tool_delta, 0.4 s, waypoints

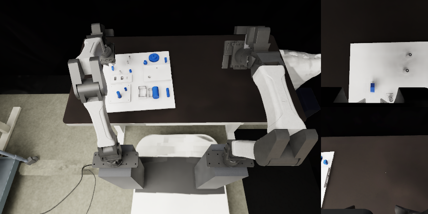R 287 612 528, -1 64 77, 100 1 0, 73. L -279 778 678, -3 86 50, 100 1 4, 26. Camera 848, -2 88 47, 100 2 0

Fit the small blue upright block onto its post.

R500500500500500500500 L495498541498499502499
